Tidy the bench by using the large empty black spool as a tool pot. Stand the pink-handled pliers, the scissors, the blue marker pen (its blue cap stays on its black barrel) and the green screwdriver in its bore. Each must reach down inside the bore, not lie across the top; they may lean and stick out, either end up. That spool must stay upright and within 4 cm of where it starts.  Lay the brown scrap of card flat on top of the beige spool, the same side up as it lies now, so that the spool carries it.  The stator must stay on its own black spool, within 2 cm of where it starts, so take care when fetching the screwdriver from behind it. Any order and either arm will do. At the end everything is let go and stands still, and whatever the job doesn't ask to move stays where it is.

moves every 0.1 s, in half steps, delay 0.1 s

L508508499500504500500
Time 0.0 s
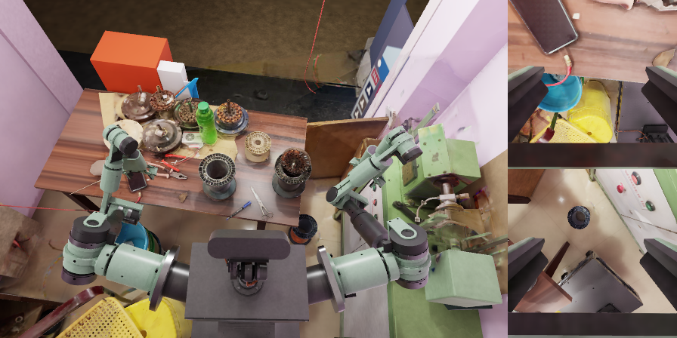C563 R619789387502600501569499428076e584767359 L392802395501600499600499495077e374778352

L516512499500508500500
L534524495500518500489
L550538493502524501489e488508483
L566550490502532501479e489510479
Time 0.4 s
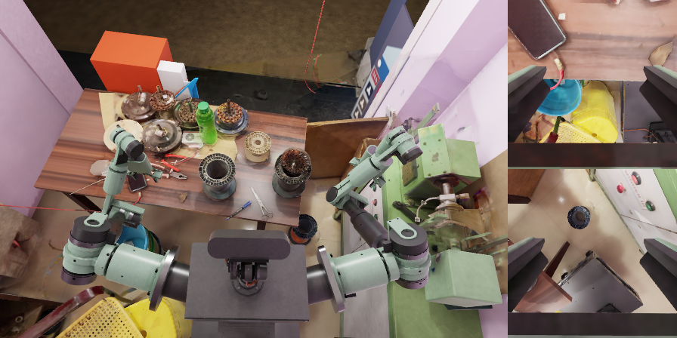C563 R619789387501600501569499428076e584767359 L398806394501600499599499485070e375780350

L575560487502540501488
L580562488500540500489
L578562487500538500500
L567552491502532501500
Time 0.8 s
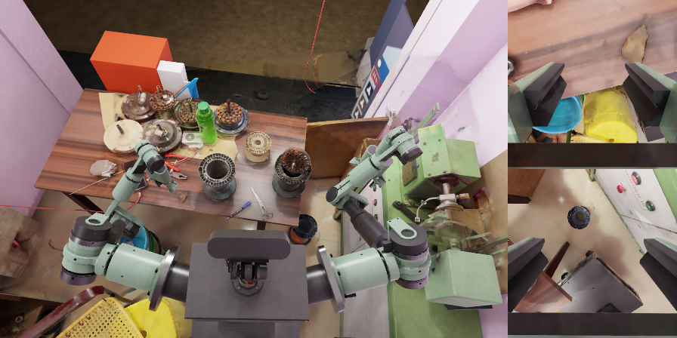C563 R619789387501600501569499428076e584767359 L415820390501600499590499455050e376783345

L556544492502528501500
L538530496502518501500
L523518500500510500500
L509506504
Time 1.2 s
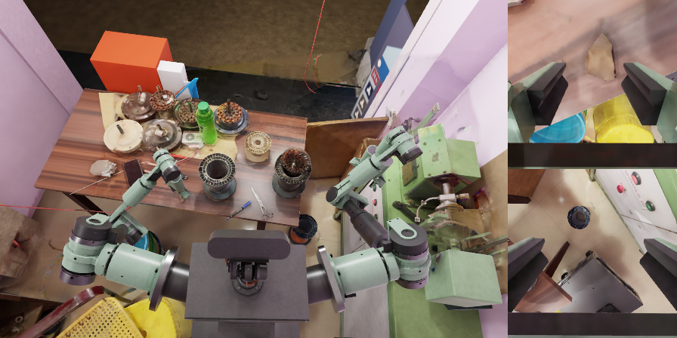C563 R619789387501600501569499428076e584767359 L426828388500600499580499440049e379785343

L499498504
L498498503
L498498506
L498496506
L498496506
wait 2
L500506500500494500500
L501514498500488500500
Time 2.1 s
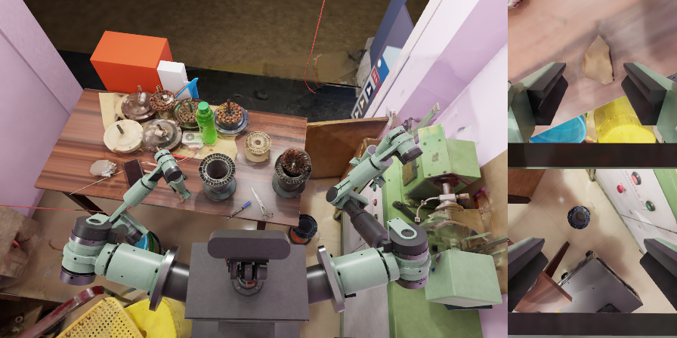C563 R619789387501600501569499428076e584767359 L427829388500600499579499439049e380785343

L504522501502482501500
L503530500502476501500
L503526500500486500500
L501522498
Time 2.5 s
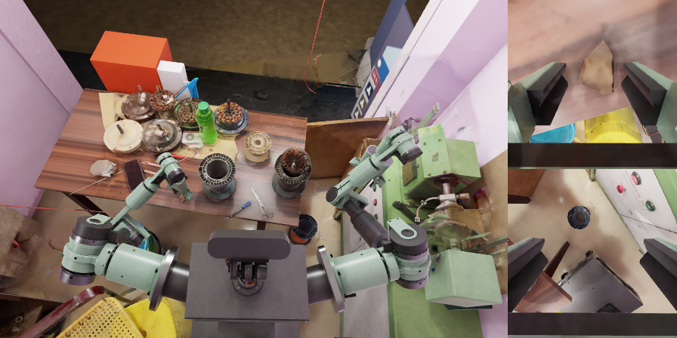C563 R619789387501600501569499428076e584767359 L428834388500600500587500450049e381787340

L500516500
L500510500
L499504502
hold
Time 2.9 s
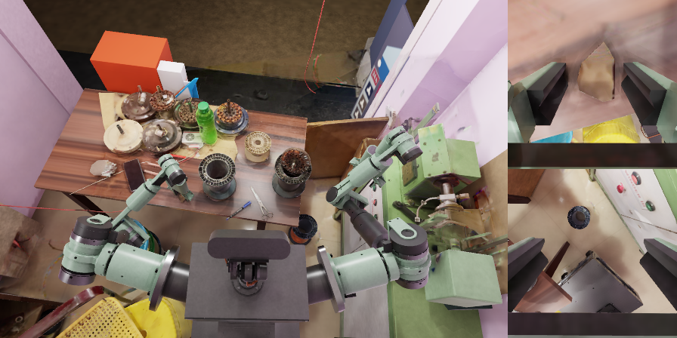C563 R619789387501600501569499428076e584767359 L428837388500600500587500451049e381787338

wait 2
L500502500
L500504500
L500506500
L500504500
L500500500
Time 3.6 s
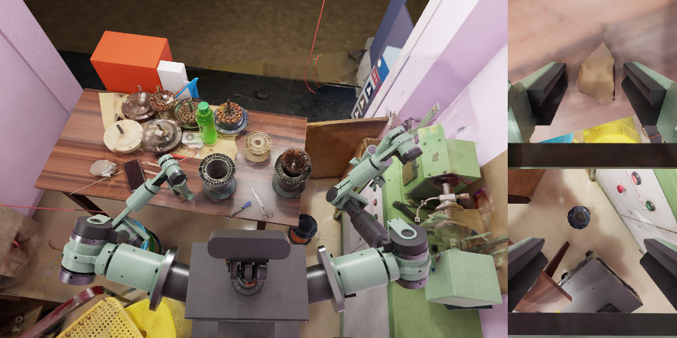C563 R619789387501600501569499428076e584767359 L428837388500600500587500450049e381787338

hold
L500500500
L500498500
L498496499
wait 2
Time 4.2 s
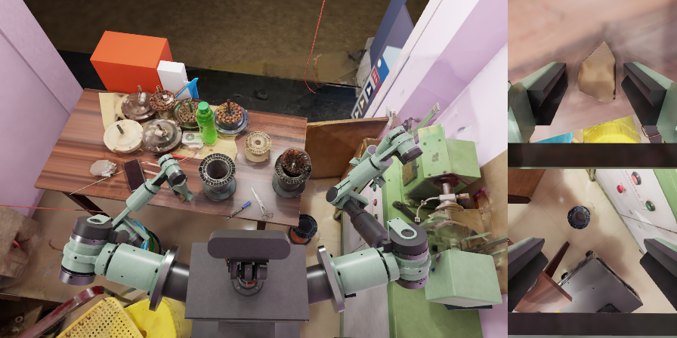C563 R619789387501600501569499428076e584767359 L428837388500600500587500451049e381787338

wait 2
L502498501500500500492
L502494501500500500492
L502496501500500500479
L500498500500500500485
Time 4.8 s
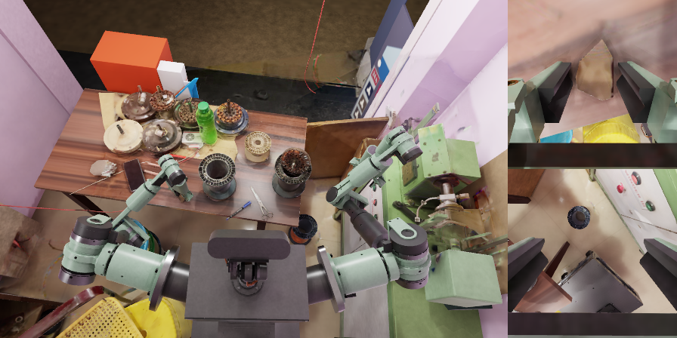C563 R619789387501600501569499428076e584767359 L428837388500600500587500451038e381787338

L500500500500500500490
L498496506502500501493
L499498502500500500493
L500500500500500500493
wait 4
L500486503
L504474505
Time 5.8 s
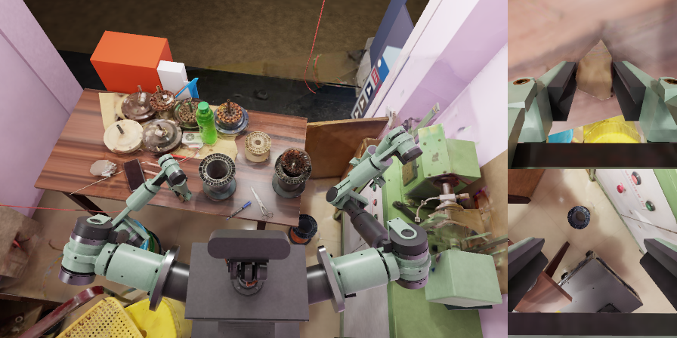C563 R619789387501600501569499428076e584767359 L427836388499600500587500451033e381787339

L508464529501500498490
L512456550501500496490
L523452575502500494490
L528452595503502492490
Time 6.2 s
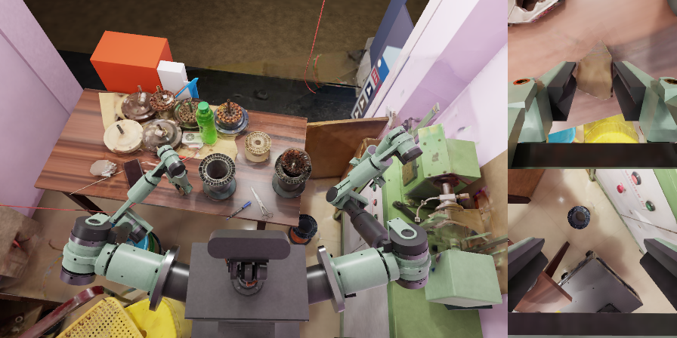C563 R619789387501600501569499428076e584767359 L429828396501600500587499451033e384783347

L535456602504502491490
L540462606503500492490
L548468605503500492490
L556472601506500492490
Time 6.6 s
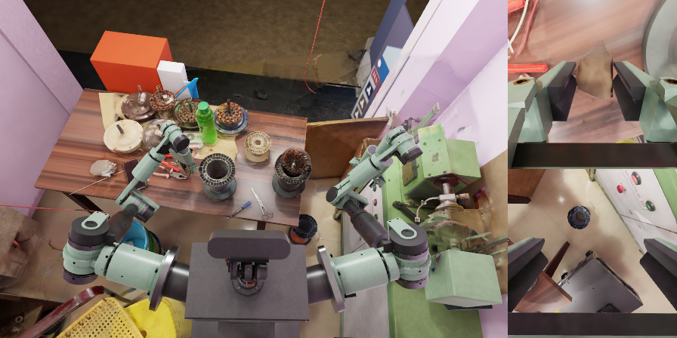C563 R619789387501600501569499428076e584767359 L437821418507600502587495450033e391773362

L572474590508500493490
L585476580508500493490
L598476562508500493490
L605476547509500494490
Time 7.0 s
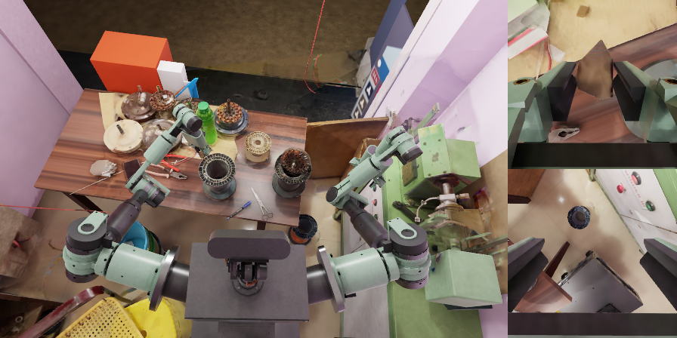C563 R619789387501600501569499428076e584767359 L453816436512599507586493450033e402762372

L610478534509500494490
L613478526509500494490
L615478520510500497490
L616478516510500497490
